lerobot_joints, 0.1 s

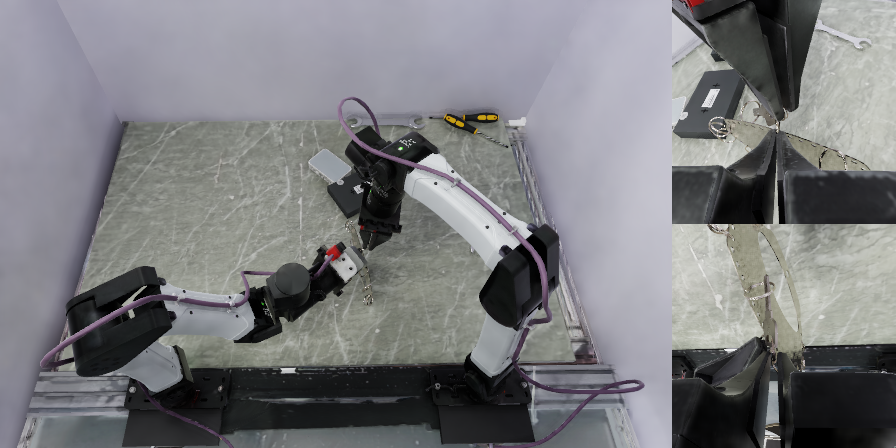R joints 37 102 99 -79 -1 48, 244 -78 189, 10 11 -99, -16 -98 -12, 6. L joints -65 87 30 53 -17 13, 227 -55 172, 66 -75 -5, -74 -63 -24, 2. Camera -178 11 957, 52 -3 -86, -2 -100 2
{"right_j1.pos": 37.4, "right_j2.pos": 101.7, "right_j3.pos": 98.7, "right_j4.pos": -79.1, "right_j5.pos": -1.4, "right_j6.pos": 47.7, "right_grip.pos": 7, "left_j1.pos": -65.0, "left_j2.pos": 86.7, "left_j3.pos": 30.1, "left_j4.pos": 52.7, "left_j5.pos": -16.5, "left_j6.pos": 13.3, "left_grip.pos": 2}

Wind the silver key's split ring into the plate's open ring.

{"right_j1.pos": 37.4, "right_j2.pos": 101.7, "right_j3.pos": 98.7, "right_j4.pos": -79.1, "right_j5.pos": -1.4, "right_j6.pos": 47.7, "right_grip.pos": 7, "left_j1.pos": -64.8, "left_j2.pos": 86.9, "left_j3.pos": 29.6, "left_j4.pos": 53.3, "left_j5.pos": -16.1, "left_j6.pos": 13.4, "left_grip.pos": 0}
